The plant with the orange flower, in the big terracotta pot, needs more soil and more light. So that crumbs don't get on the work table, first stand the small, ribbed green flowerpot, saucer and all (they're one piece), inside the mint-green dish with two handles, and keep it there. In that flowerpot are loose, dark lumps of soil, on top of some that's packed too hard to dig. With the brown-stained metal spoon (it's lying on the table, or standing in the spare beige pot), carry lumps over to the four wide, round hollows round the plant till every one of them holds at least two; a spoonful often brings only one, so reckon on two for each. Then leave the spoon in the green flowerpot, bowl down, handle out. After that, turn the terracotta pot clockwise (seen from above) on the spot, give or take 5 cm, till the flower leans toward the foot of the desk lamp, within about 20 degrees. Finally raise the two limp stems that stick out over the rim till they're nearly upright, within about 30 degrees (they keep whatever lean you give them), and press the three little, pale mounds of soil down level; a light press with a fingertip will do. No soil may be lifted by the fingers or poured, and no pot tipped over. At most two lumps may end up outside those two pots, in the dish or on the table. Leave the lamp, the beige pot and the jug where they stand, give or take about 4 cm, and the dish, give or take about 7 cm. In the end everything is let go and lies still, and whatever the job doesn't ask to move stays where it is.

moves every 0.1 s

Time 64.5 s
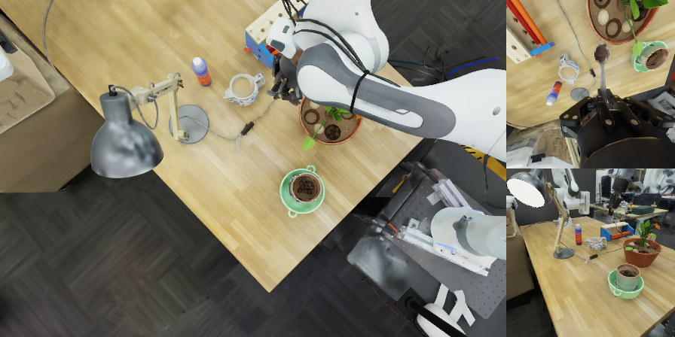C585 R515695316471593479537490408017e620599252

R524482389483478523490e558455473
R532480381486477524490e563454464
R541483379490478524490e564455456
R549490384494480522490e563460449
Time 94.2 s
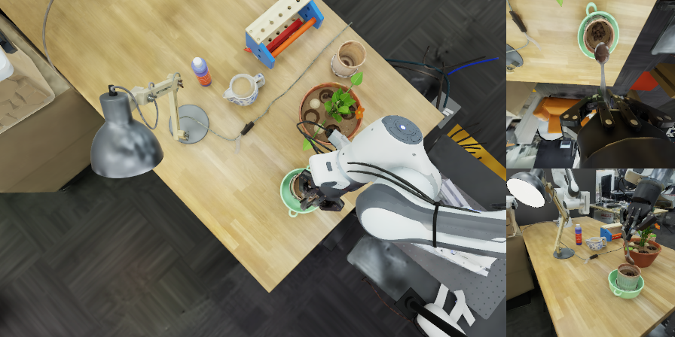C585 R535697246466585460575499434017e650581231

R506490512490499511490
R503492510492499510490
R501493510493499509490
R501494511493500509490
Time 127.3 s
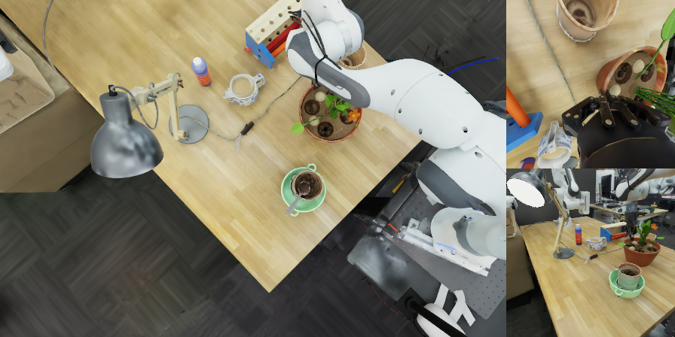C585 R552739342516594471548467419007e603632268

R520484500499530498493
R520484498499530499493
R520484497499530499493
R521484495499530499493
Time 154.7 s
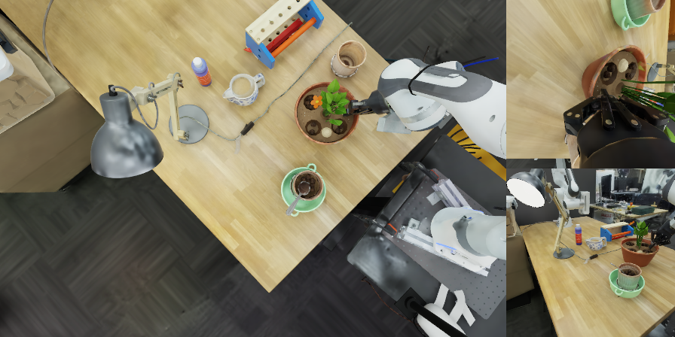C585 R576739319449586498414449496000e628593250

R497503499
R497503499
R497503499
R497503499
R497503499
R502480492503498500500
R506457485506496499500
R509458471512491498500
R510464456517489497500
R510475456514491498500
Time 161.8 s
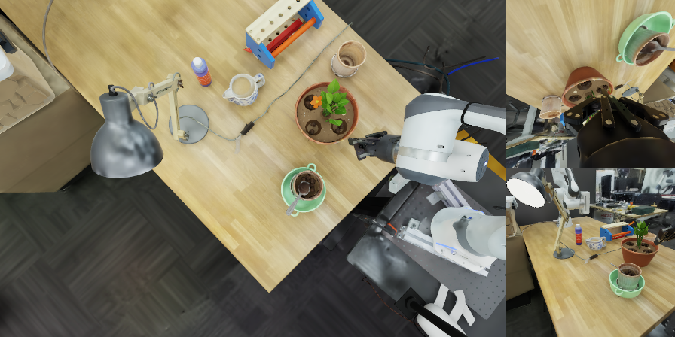C585 R574720292452583529421473445000e647582233

R497499501
R498499500
R498500500
hold
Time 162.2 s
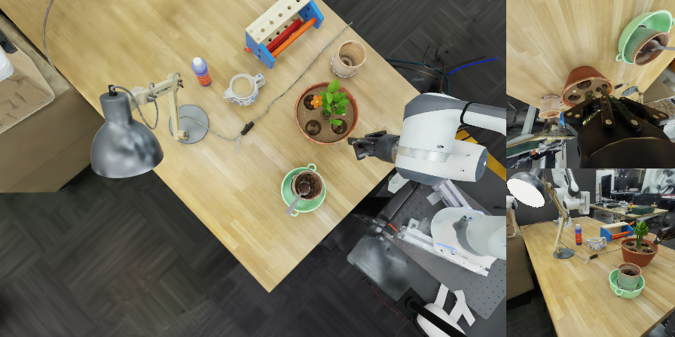C585 R573720292451582529421473444000e647582233

hold
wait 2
R512490497500500500540
R524480494500500500540
R536470490500500500540
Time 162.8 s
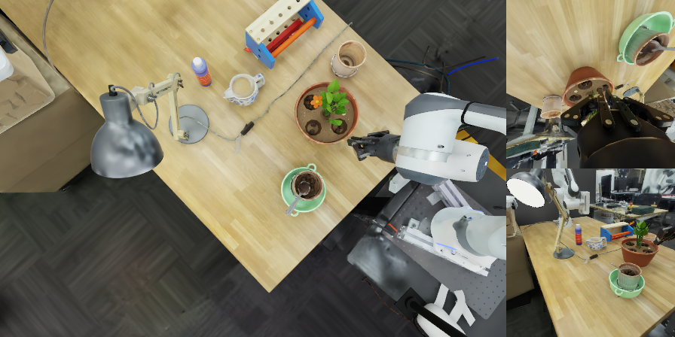C585 R575720292453583529420474445017e649581233

R543461487500499502540
R534465487500499503540
R523473488501498504540
R514483489501498503540
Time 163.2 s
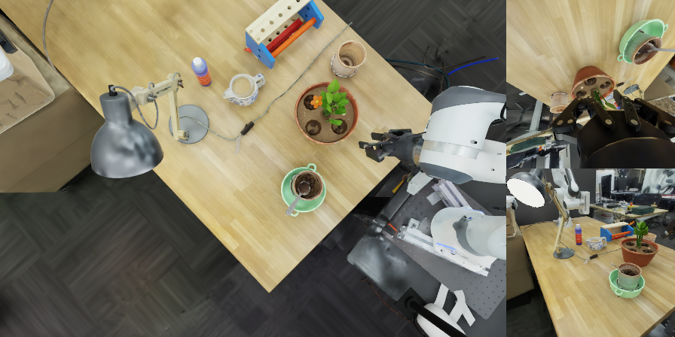C585 R583712291453583530420474446049e661580232

R509491490501498501539
R507496491500498500530
R506497493500498500521
R505497495500499500512
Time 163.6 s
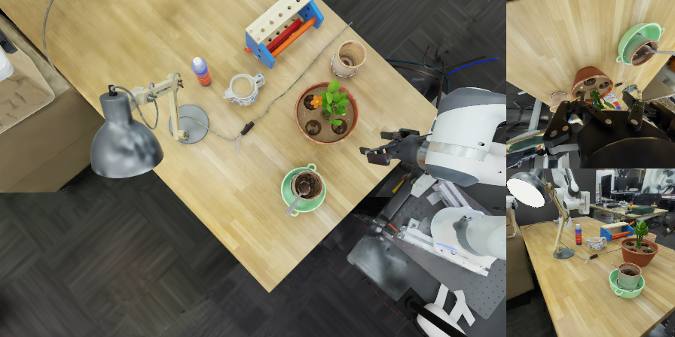C585 R584711289452583529421474445087e665580231

R504497496
R503497499
R502498501
R501499502
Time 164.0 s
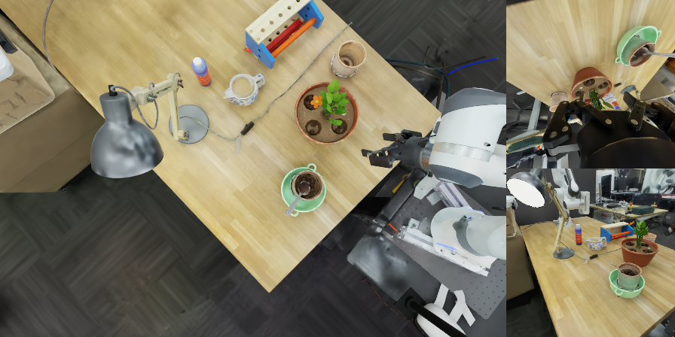C585 R585710288451582529421473444088e667580231

R501500502
R500501502
R500501502
hold
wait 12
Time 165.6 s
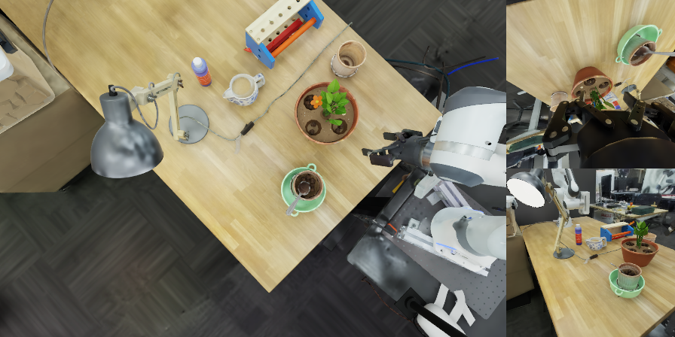C585 R585710289451582529421473445088e667580231

hold
hold
hold
hold
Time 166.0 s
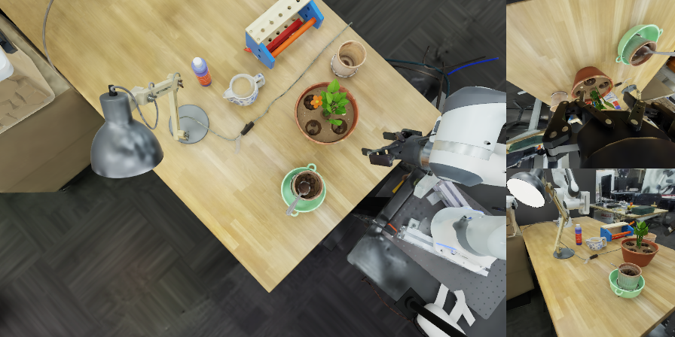C585 R585710289452582529421473445088e667580231

done
